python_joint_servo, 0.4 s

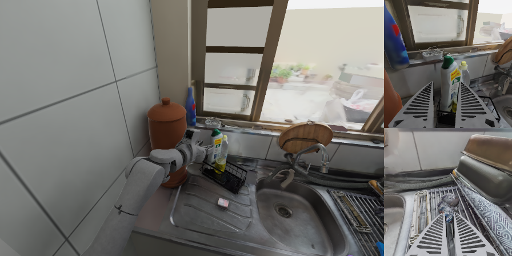R joints -88 -35 45 -90 44 -27 11, 388 -757 82, 74 -36 -57, -43 -90 0, 16. L joints 40 9 21 -120 -11 55 -6, 665 -52 260, 79 -50 -35, -54 -84 0, 56. Base. Camera 57 25 700, 87 -1 -50, 0 -100 0
right.servo_j([-1.543, -0.615, 0.785, -1.571, 0.759, -0.475, 0.192])
right.gripper.move(0.016)
left.servo_j([0.705, 0.152, 0.372, -2.087, -0.194, 0.966, -0.113])
left.gripper.move(0.056)
base.move(0.000, 0.000, 0.000)

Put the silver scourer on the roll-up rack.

right.servo_j([-1.483, -0.615, 0.721, -1.439, 0.713, -0.380, 0.232])
right.gripper.move(0.013)
left.gripper.move(0.058)
